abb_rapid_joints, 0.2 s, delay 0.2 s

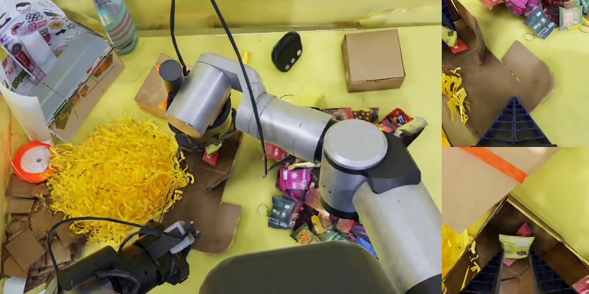R joints -76 -9 71 -45 -70 75 -51, 385 6 19, -1 0 -100, 26 -96 0, 39. L joints 16 39 -29 -120 51 40 137, 208 68 19, 32 -67 -67, -90 -43 0, 0. Camera 146 26 1122, 20 -3 -98, -15 -99 0
T_ROB_R: MoveAbsJ [-75.9,-8.6,71.0,-45.4,-70.4,75.5,-51.4], vmax, fine, tool0;
T_ROB_R: g_MoveTo 38.6;
T_ROB_L: MoveAbsJ [15.8,38.9,-28.8,-119.8,51.1,39.7,136.7], vmax, fine, tool0;
T_ROB_L: g_MoveTo 0.0;

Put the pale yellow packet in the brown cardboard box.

T_ROB_R: MoveAbsJ [-77.1,-8.8,73.8,-44.9,-73.3,74.2,-51.0], vmax, fine, tool0;
T_ROB_R: g_MoveTo 28.5;
T_ROB_L: MoveAbsJ [14.7,40.3,-30.4,-119.6,50.8,38.0,134.9], vmax, fine, tool0;
